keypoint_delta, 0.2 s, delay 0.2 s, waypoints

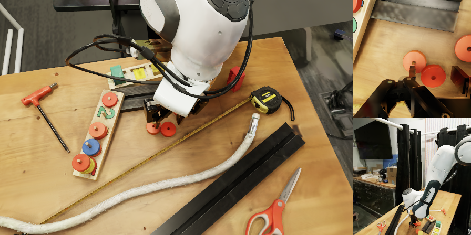R -21 572 282, -26 97 -4, 91 26 31, 49. Camera 601, 0 89 46, 100 0 0

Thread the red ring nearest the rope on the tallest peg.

R501508490502502495510501500
